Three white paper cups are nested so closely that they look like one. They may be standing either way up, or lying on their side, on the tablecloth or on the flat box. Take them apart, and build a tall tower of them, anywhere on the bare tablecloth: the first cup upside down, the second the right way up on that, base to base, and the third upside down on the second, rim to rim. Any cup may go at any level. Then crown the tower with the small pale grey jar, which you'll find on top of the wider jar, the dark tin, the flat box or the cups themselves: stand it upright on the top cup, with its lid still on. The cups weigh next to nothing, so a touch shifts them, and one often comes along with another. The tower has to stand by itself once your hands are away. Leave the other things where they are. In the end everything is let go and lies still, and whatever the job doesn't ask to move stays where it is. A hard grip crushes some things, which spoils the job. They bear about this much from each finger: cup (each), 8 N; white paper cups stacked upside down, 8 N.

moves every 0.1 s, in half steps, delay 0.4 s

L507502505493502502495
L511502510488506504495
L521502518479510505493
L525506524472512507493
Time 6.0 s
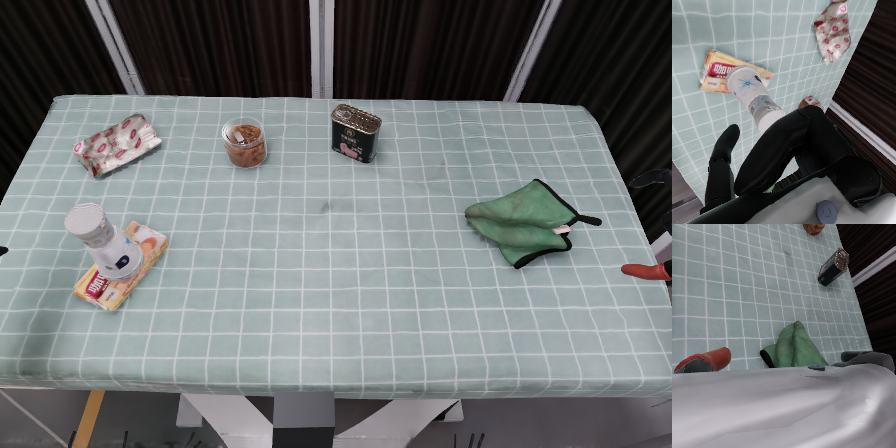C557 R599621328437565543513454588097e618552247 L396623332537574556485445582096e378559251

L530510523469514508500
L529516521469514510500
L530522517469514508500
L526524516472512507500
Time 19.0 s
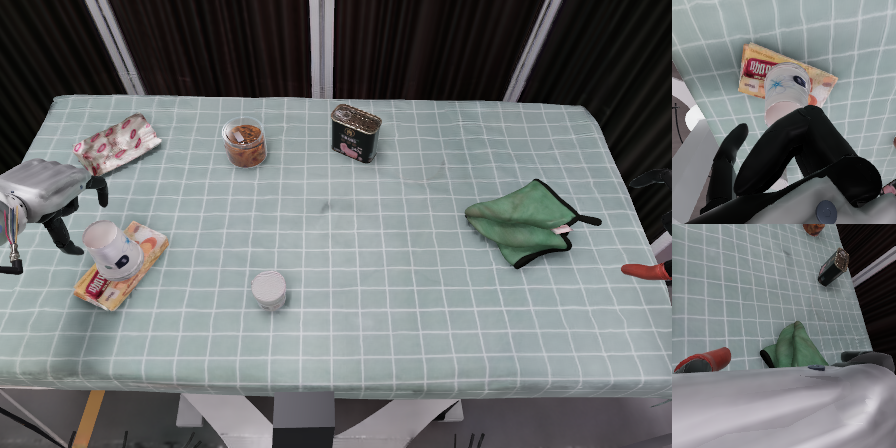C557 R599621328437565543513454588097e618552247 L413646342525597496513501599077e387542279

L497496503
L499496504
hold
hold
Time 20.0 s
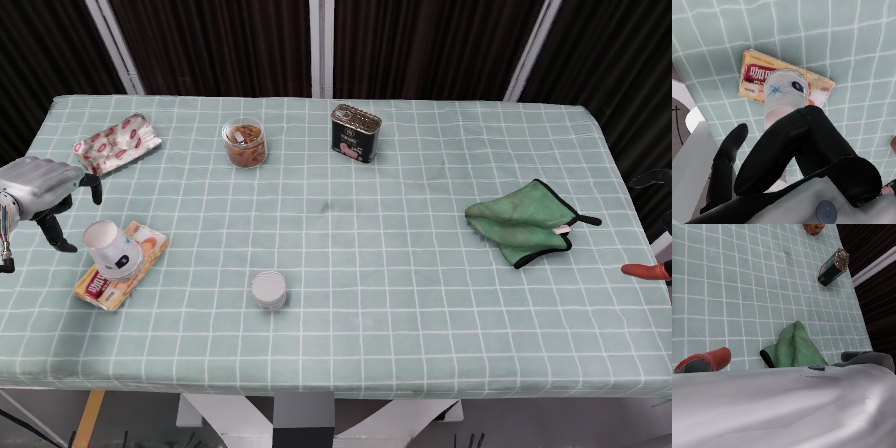C557 R599621328437565543513454588097e618552247 L412646343524597496514501599077e387543278

L505520498500502500493
L505518498
L503516497
L503516497
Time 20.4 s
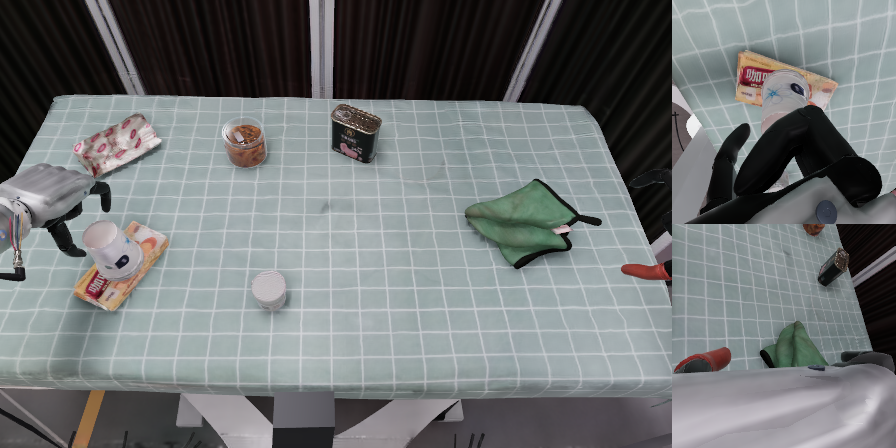C557 R599621328437565543513454588097e618552247 L413651343524597495517501599069e387547279

L503516497
L503512497
L501506496
hold
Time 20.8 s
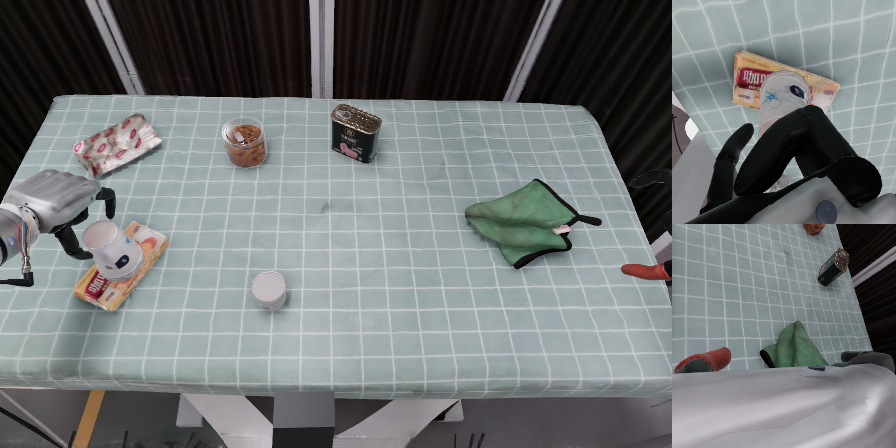C557 R599621328437565543513454588097e618552247 L414654343524597495517501598065e387550280

hold
hold
L501502498498502499495
L501502498498502499495
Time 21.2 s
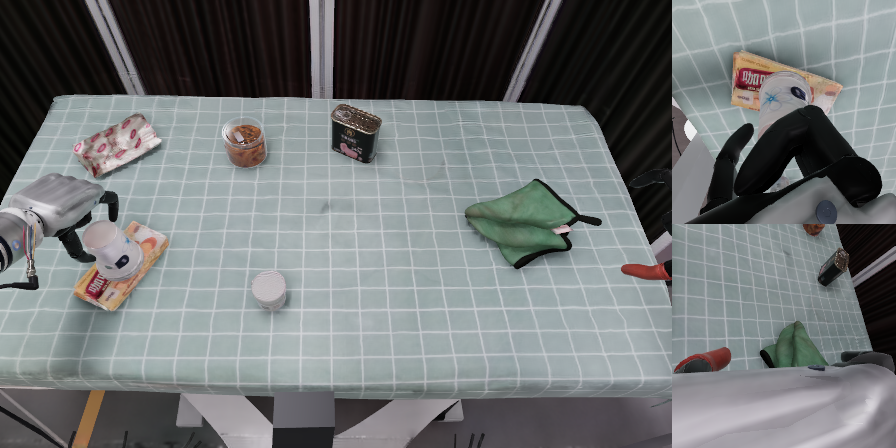C557 R599621328437565543513454588097e618552247 L414655343524597495517501598065e387551280

L498500499500500500493
L499498502500500500493
hold
hold
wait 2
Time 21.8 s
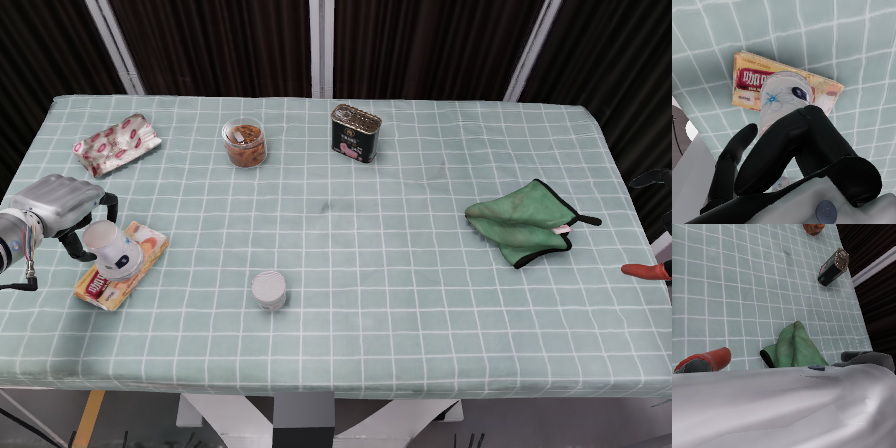C557 R599621328437565543513454588097e618552247 L414655342524597495518501598053e387551280

L500490500
L500478500
L502454501
L502434501
L499440504
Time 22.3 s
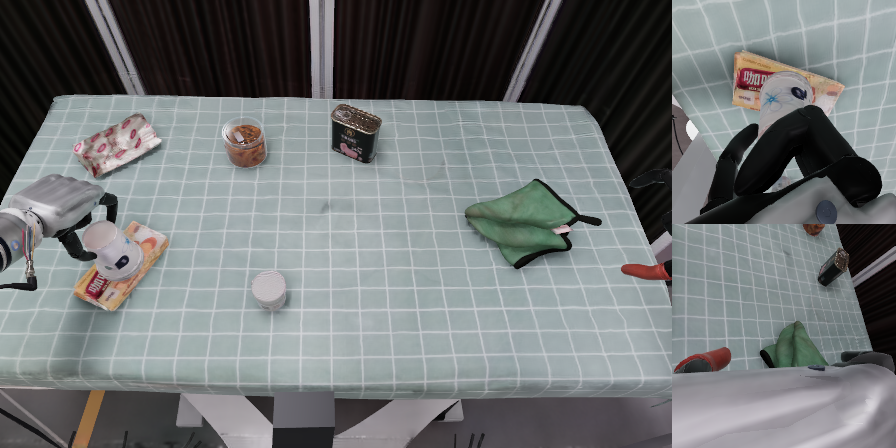C557 R599621328437565543513454588097e618552247 L414654342524597494518501598052e387549279

L499442502
L503434499
L501432503
L509446503500496489500
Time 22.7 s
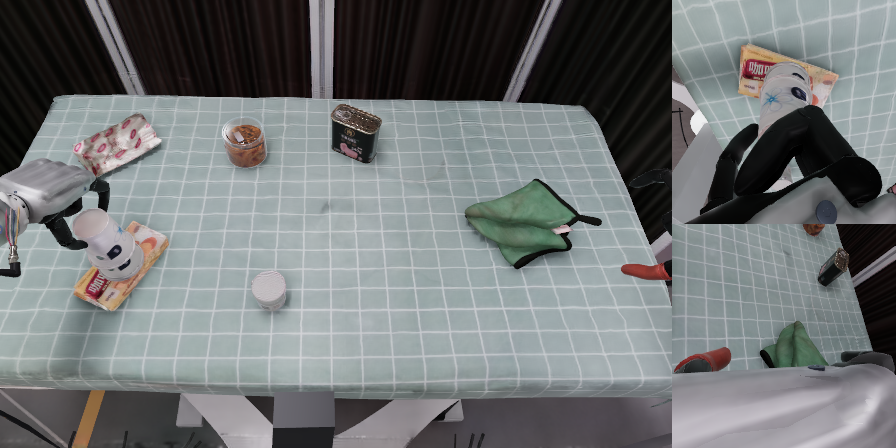C557 R599621328437565543513454588097e618552247 L414644342524597495518501598052e388539278

L523458502495494477500
R482500502499498504500 L530476500494494470500
R464500504497496508500 L532490501493492468500
R444500508498494512500 L526496499492492474500
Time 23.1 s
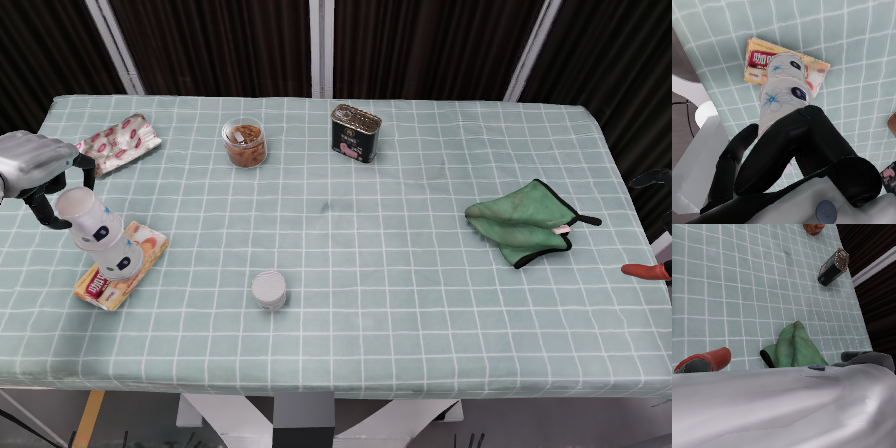C557 R599621328437565543513454588097e618552247 L415631343528596494516501599052e389529275

R433502510497492514500 L525498501494494476500
R424502511496490516500 L523498500495494477500
R452500508499494510500 L513500500498498489500
R452500508499494510500 L515500501497498486500
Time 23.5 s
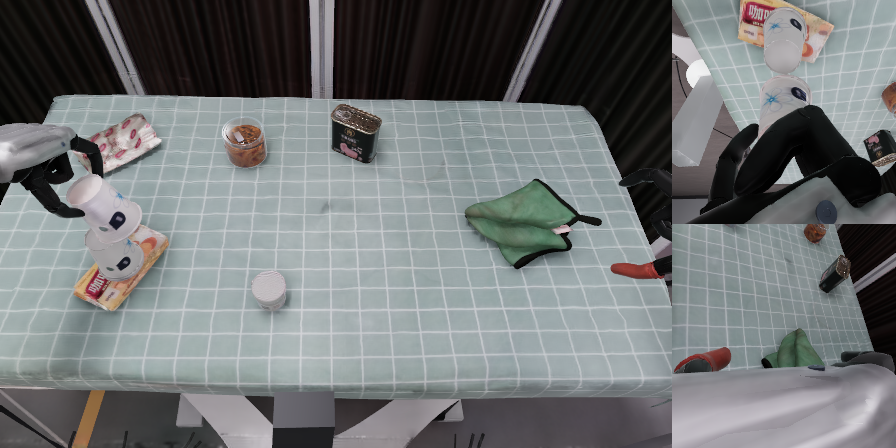C557 R593621329433562541513455589097e618553248 L422627343549587492511503599052e388527271

R437502509497494514500 L521498501495494479500
R424500511496492518500 L522500499495494479500
R449500507496494511500 L515500499497496486500
R450500508499494510500 L515500499497498486500
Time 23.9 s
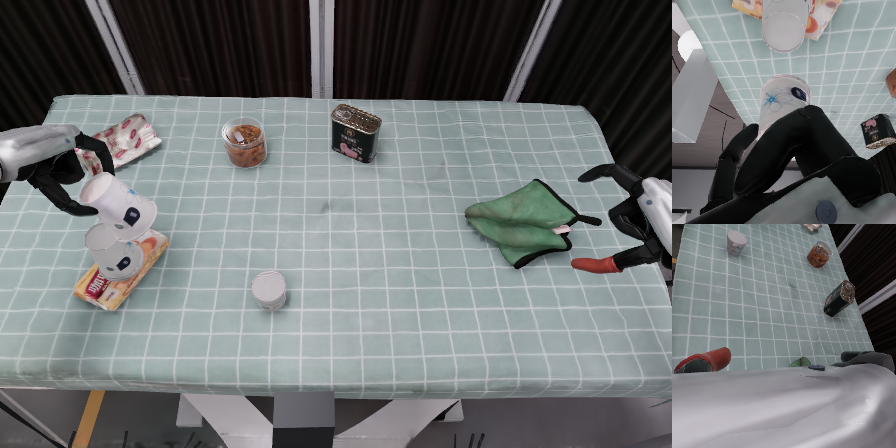C557 R582621330427557537512458590097e618555251 L426626343561578492508505600052e386529270

R437502509497492514500 L521498501495496479500
R423502508496490516500 L522498499495494479500
R449500507497494509500 L515500499498496487500
R449502507496494511500 L517502500497496486500
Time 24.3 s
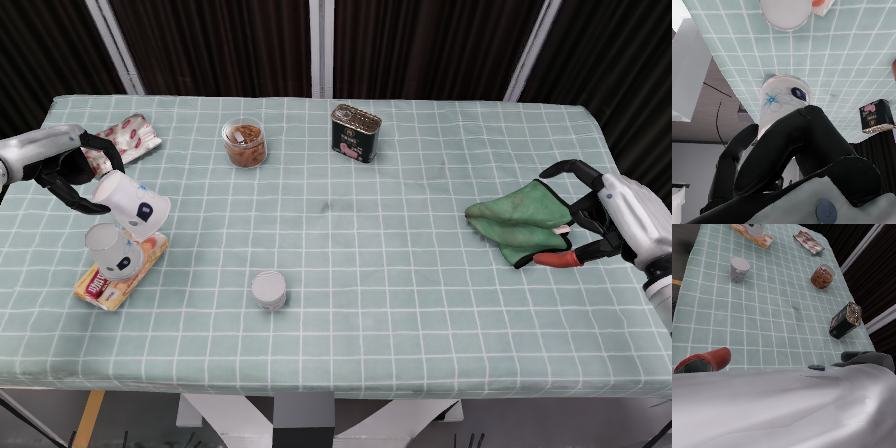C557 R570621332420551532512461591097e617558254 L430626343572569492505507600052e385531269

R436506511497492514500 L520500503495494479500
R424506511496490516500 L523500502495496477500
R450504508499494510500 L515502499497498486500
R450504508499494510500 L515506499497496486500
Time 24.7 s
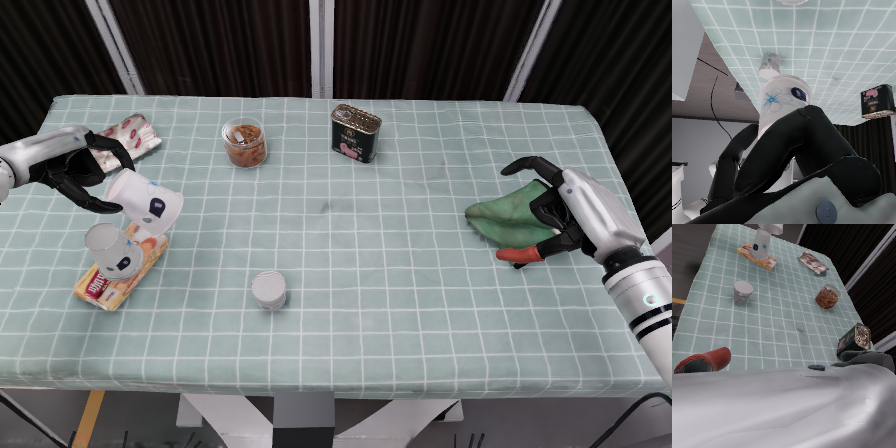C557 R556622334414543526510465593097e616563259 L435625343582557493502510599052e383535268

R438508512498494512500 L521504501497494480500
R426508512496492516500 L525506501495494477500
R450504508496494511500 L516504502497496486500
R450504510497494509500 L516504502497496486500
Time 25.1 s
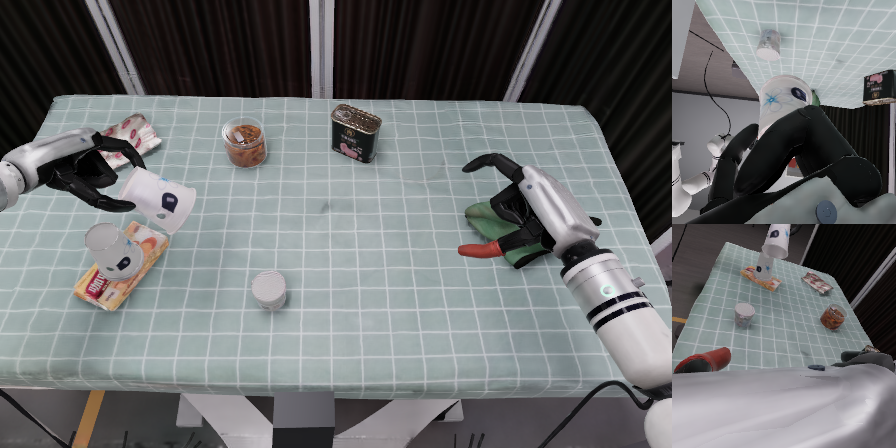C557 R546623336410537522509467594097e613568262 L438625344588547494500513599052e383539268

R438506512497492514500 L520502503497494480500
R424508511496490516500 L525506501495494477500
R450506508499494508500 L516504502497496484500
R449504507499494510500 L516504502498498487500
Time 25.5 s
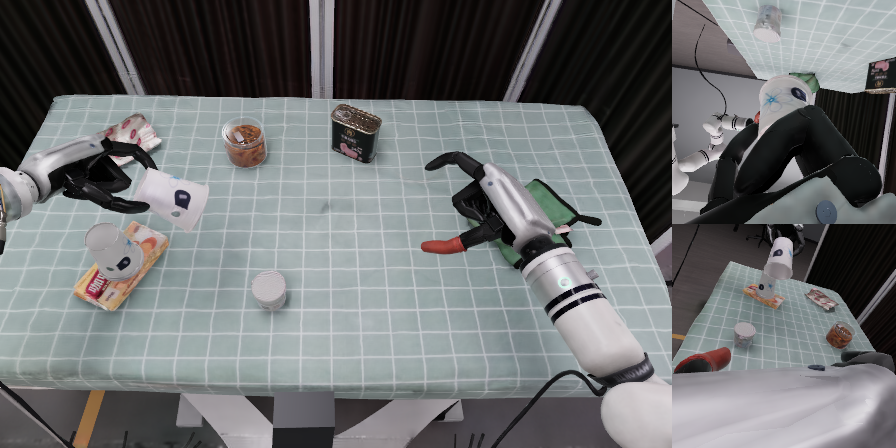C557 R534624338406530517508470595097e609575267 L442625344594534496498516599052e382544268

R436506511497494514500 L518504502497494480500
R424508511495490515500 L523506500495494477500
R450506508497494509500 L516506497497496486500
R450506508499494510500 L517504500497496486500
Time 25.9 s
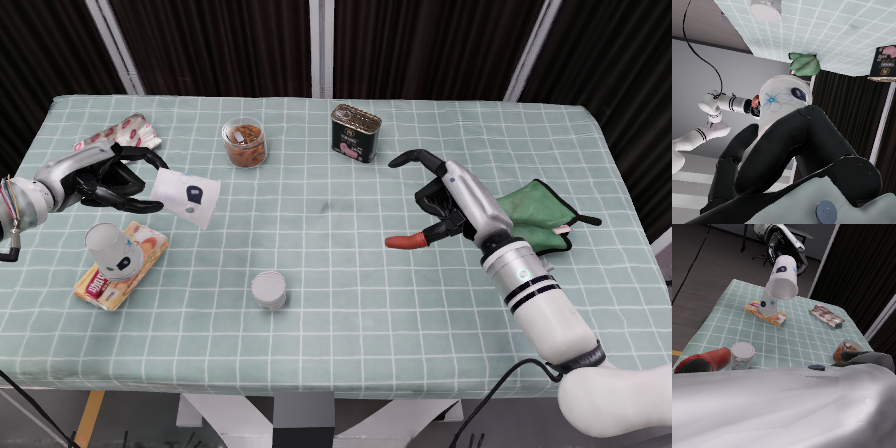C557 R521626340403521511505472596097e603581272 L447626345598519499497520598052e382550268

R438506512497494514500 L521504501495494479500
R425508509497490514500 L525506501495494477500
R449506507497494509500 L515506499497496484500
R450506508497494508500 L517504500497496484500
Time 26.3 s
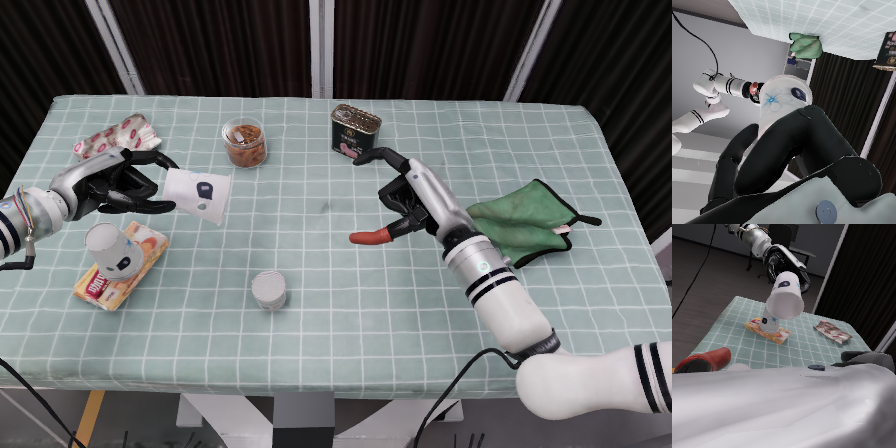C557 R509627342401512506503475597097e597587276 L451626345600506502496523597052e382556269

R445504510499494510500 L516504502495496483500
R445506506499492510500 L520506499495496483500
R454504505499494508500 L515504499498496487500
R464504504498496506500 L513502500498496489500
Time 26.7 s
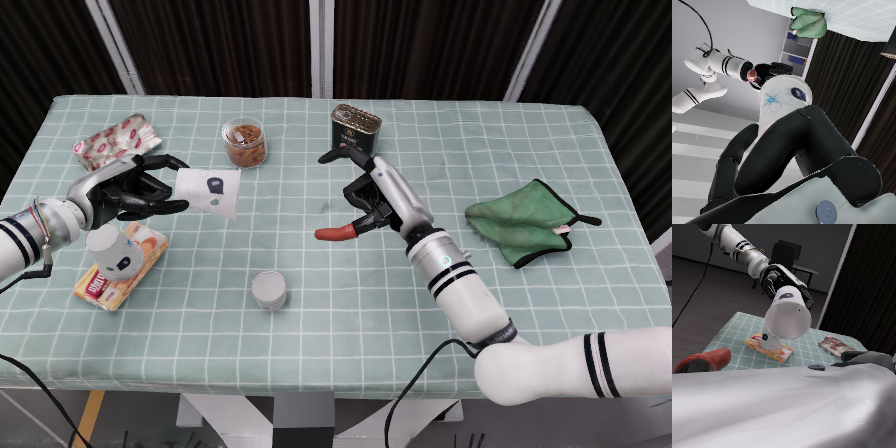C557 R499628344400505502501477597097e590591279 L454627345600494506496526596052e383561269

R470502502498496506500 L508504501498498493500
R476502502 L506502500498498493500
R480502503501498504500 L506502500498498493500
R482502502 L507502498500498494500
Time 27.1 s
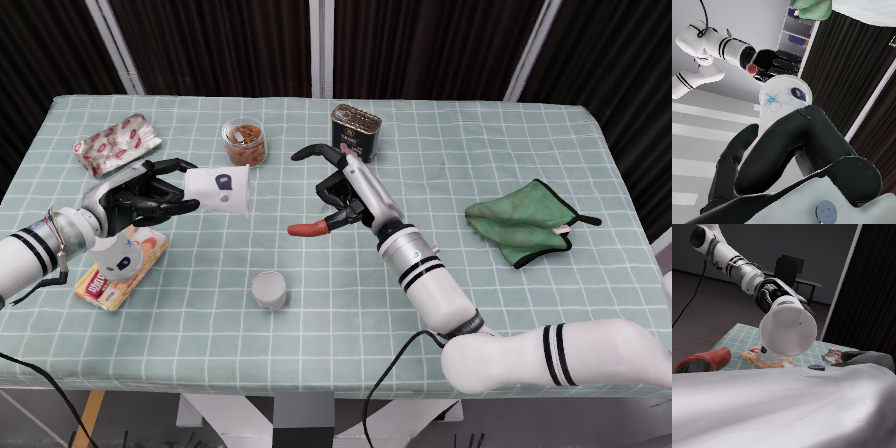C557 R490629345400499498498478598097e584594282 L457628345598484508497529596052e384565270

R482502502499498502500 L505502498499498496500
R483500500e485496514 L504502499498498495500
R484502503499498504500 L504502499
R489500500 L504502499
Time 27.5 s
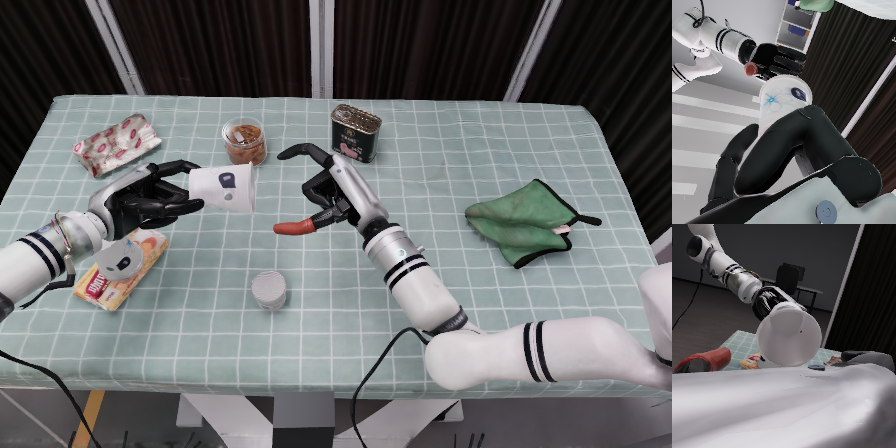C557 R486630346400496497498478598097e580596283 L458628345597480510497530595052e384567270

R494500498
hold
hold
hold
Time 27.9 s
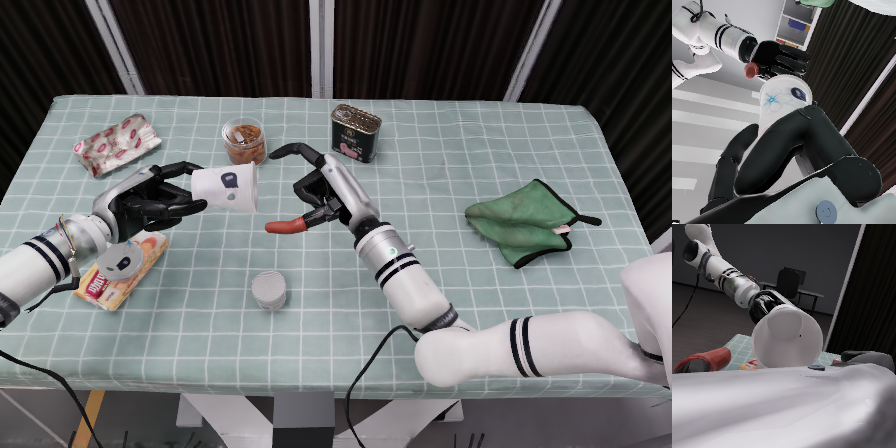C557 R484630346400494496497479598097e577596284 L459628345597478511496531595052e385568269

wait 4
R487498502503498499495
R476496502506498500495
R470496502506498502493
R472496501502500501493
R477496500502500501493
R483498500
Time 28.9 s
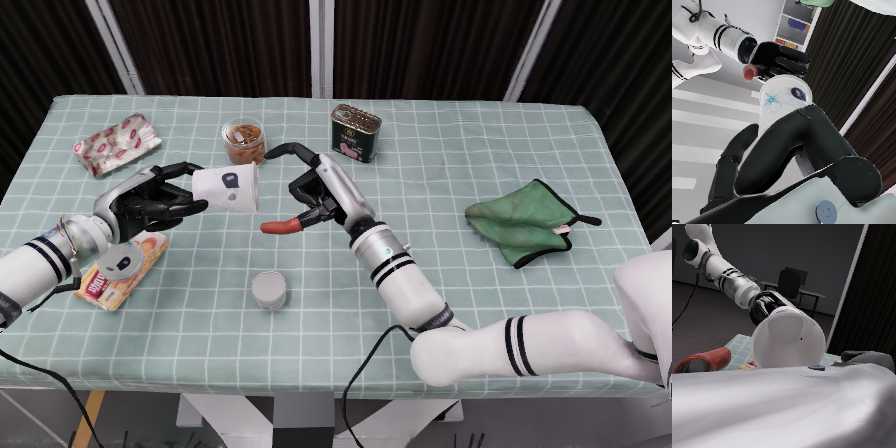C557 R481629346400494494496477597096e575596285 L459628345597478511496531595052e385569269

R487500502e483494513
R489498502e484492515
R489500502
R489502502
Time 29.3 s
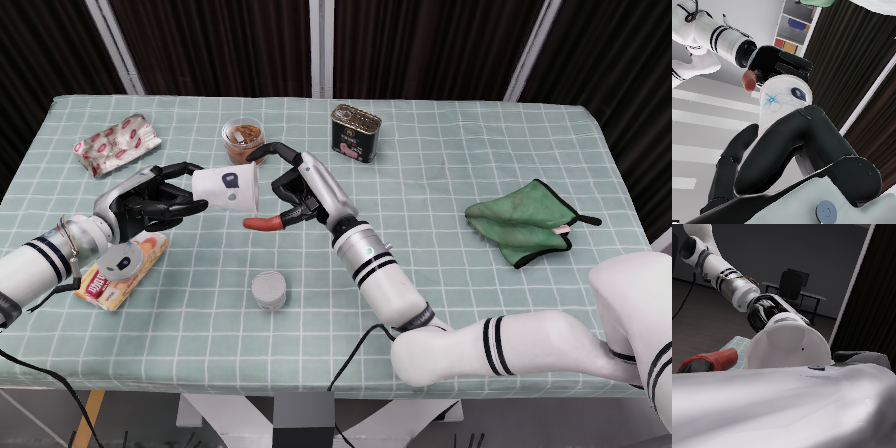C557 R475628346400494494495475597084e571597286 L459628345597478511496531595052e385569269

R490500503
R495500502
hold
R501502503
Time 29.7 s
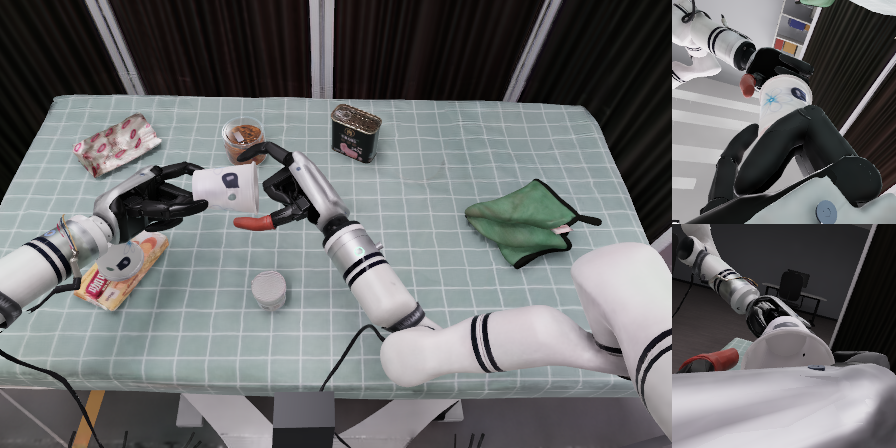C557 R473628346400493494495475597083e568597287 L459628345597478511496531595052e385569269

R503502503
R503502503
hold
hold
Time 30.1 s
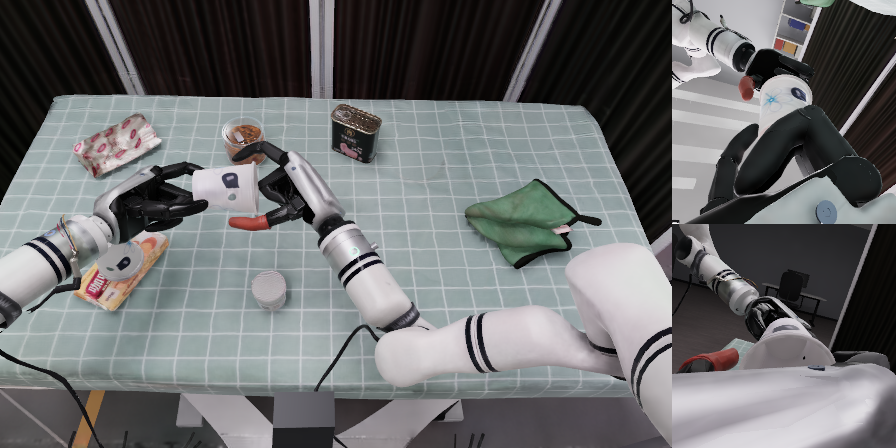C557 R472628346400493494496475597083e567597287 L459628345597478511496531595052e385569269

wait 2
R502500501500500500495
R502500501500500500495
R500500500500500500493
R500500500500500500493
R500500500500500500493
R500500500500500500493
R500500500500500500493
hold
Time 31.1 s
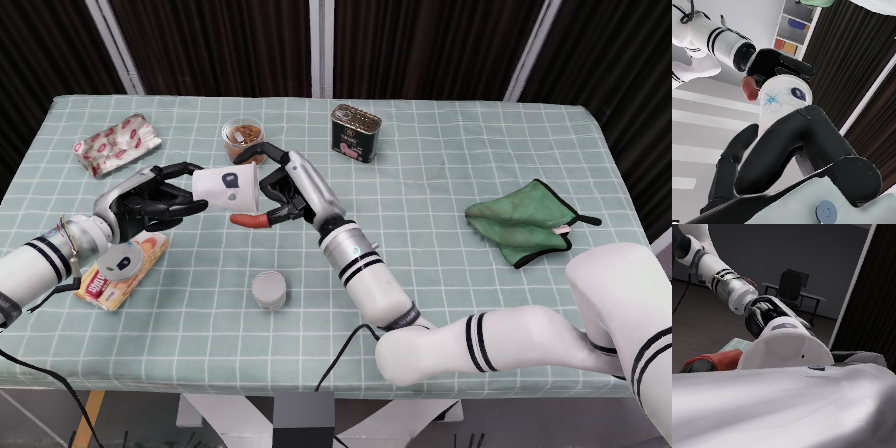C557 R472628346400493494496475597071e567597287 L459628345597478511496531595052e385569269

hold
hold
hold
hold
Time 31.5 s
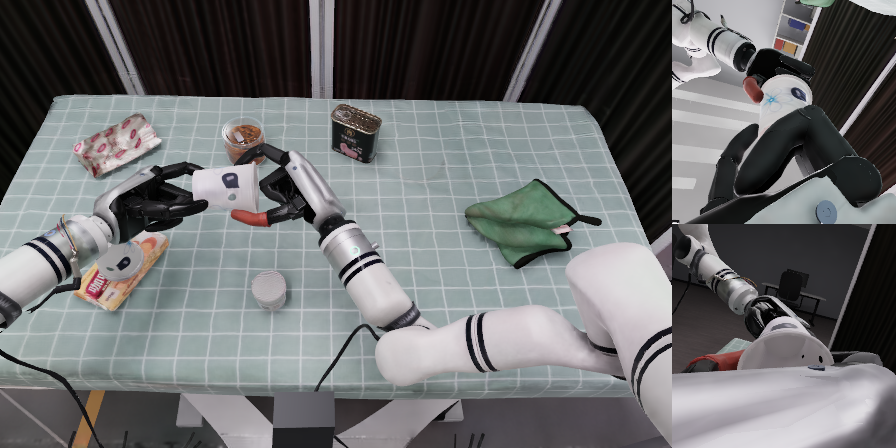C557 R472628346400493494496475597061e567597287 L459628345597478511496531595052e385569269

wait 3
L500500500501500498533
L500500500501500498533
L500502500500500500516
L500502500500500500505
hold
hold
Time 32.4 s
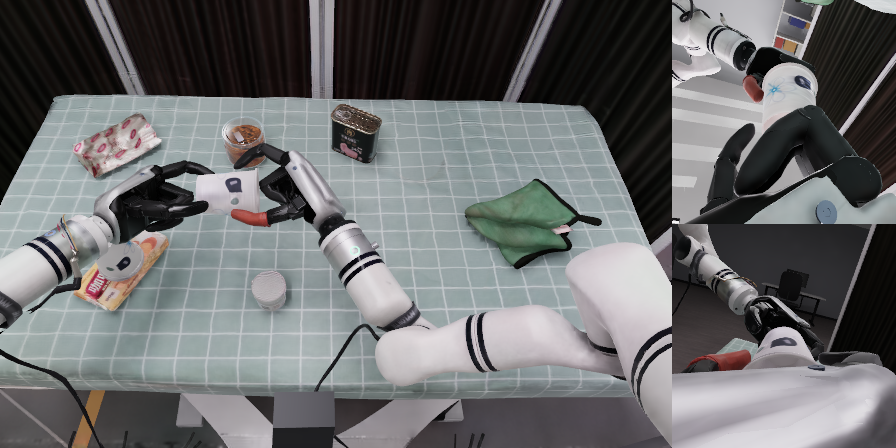C557 R472628346400493494496475597061e567597287 L459628345597477511497531595073e385569269

hold
L486502497
L472506496
R502500501501500498500 L451512495
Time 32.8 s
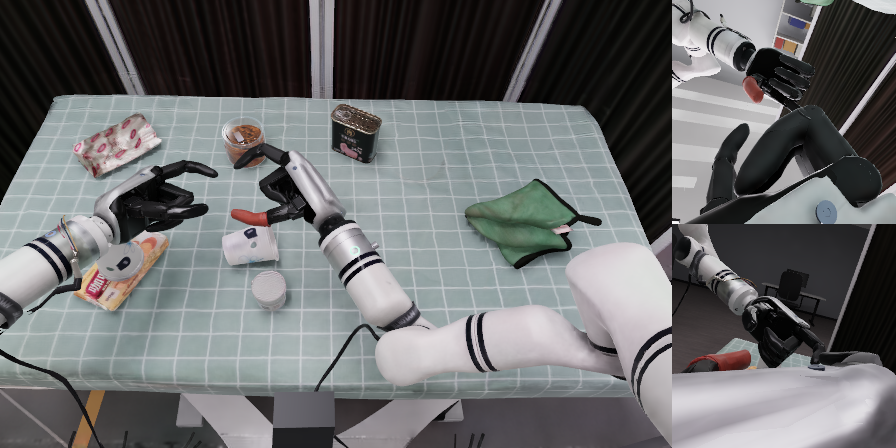C557 R472628346400493494496475597061e567597287 L459628345597477511497531595074e385569269

R503500503501500496500 L438514495
R513494511504498484500 L440516495504504512500
R524488517505496474500e531446537 L450514497506506519500
R531478526504496470500e538428543 L460508500509508522500
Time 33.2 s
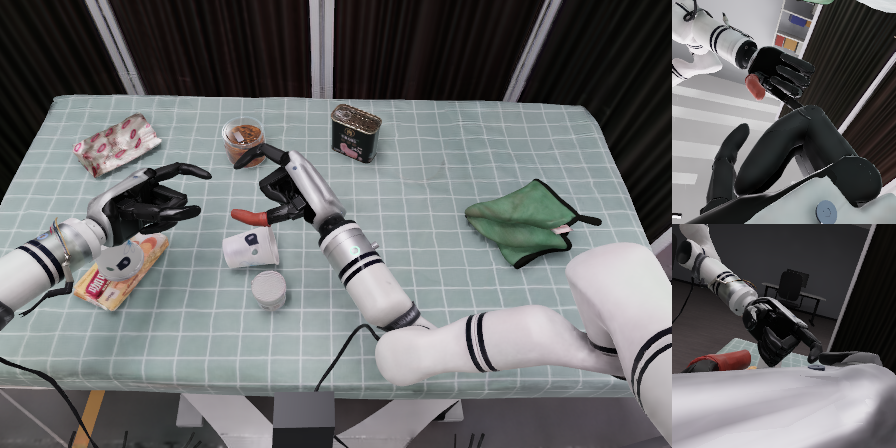C557 R472628346400494494496475597061e568596288 L454629345596475511497531595074e384568269

R533480527507494464500 L463506502510510525500
R535476527506494466500 L463506502510510527500
R535476527507494464500 L463506502508508526500
R533476527508494465500 L465508502508508524500
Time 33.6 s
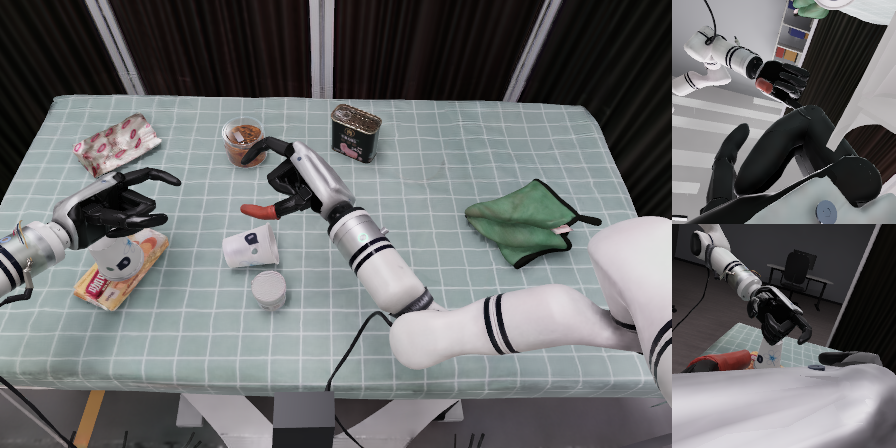C557 R477627349401512492489474596061e573588292 L444632344599486507497527596074e384565269

R531476526508494465500 L465510502508510524500
R532478524507494464500 L465512502510510527500
R534478525507494464500 L463514502510508527500
R534480525507494462500 L464516500508508524500
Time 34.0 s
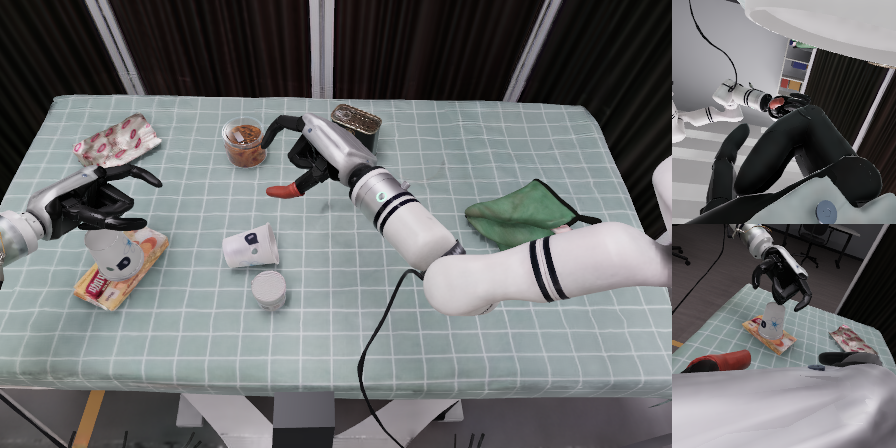C557 R484623355408538490478473594061e578572298 L436634344600504500499521598074e383561270

R533480527507494462500 L464518500508510524500
R531478526508494465500 L465516502508510524500
R532480524508494465500 L465516502510508527500
R531494520507494464500 L465516502510508525500
